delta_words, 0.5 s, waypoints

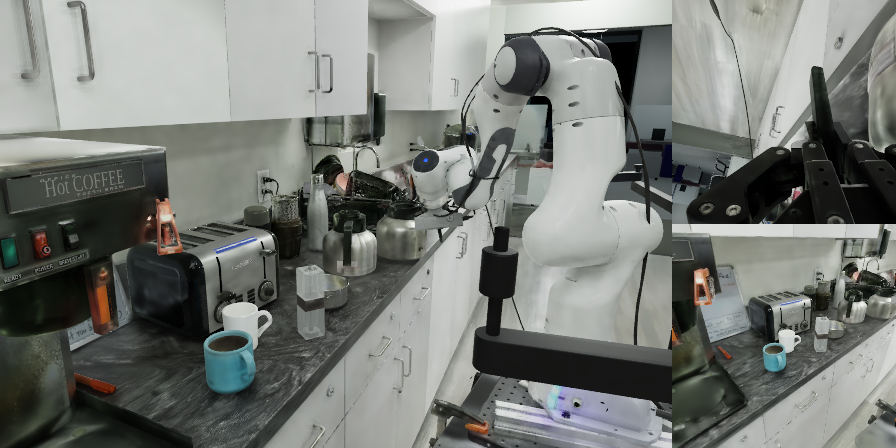R 328 374 1423, 29 68 68, -96 18 23, 14. Camera 492, 0 25 97, 100 0 0

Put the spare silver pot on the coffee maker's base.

R right 18 up 118 near 143 ccw 4 tipright 1 close 14
